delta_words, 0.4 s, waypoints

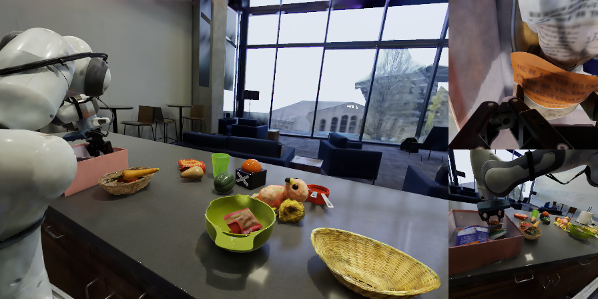R -557 324 1003, 28 96 10, -91 22 35, 63. Camera 382, 1 23 97, 100 -4 0

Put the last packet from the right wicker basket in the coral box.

R left 2 down 22 tipaway 0 close 1
